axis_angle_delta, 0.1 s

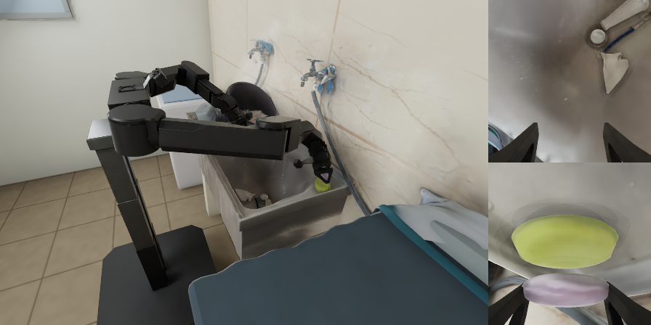R 645 -277 270, 34 -23 -91, 56 83 0, 60. L 437 123 299, 30 -30 -90, -80 -60 -7, 53. Camera 56 -855 855, 31 77 -56, 93 -37 0

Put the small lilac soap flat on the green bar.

right position: -0.3 0.0 -1.2; rotation: 0.17 0.98 0.06 0.9; gripper: 5.6
left position: 0.0 0.0 0.0; rotation: 0.55 0.83 -0.11 0.1; gripper: 5.5
